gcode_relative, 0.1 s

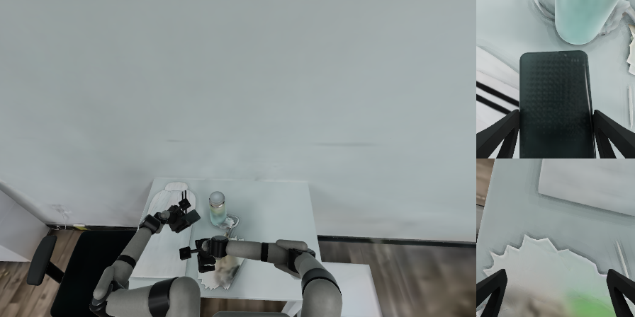R 324 178 81, -8 36 -93, 98 17 -2, 89. L 513 256 105, 29 -49 -82, -86 -51 0, 64. Camera -60 14 1180, 66 -2 -75, -6 -100 -3

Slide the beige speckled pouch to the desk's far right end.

T1 G91 G1 X0.8 Y-0.5 Z0.0 A-0.2 B0.2 C-0.2 S89.0
T2 G91 G1 X0.0 Y0.0 Z0.0 A0.0 B0.0 C0.0 S23.0
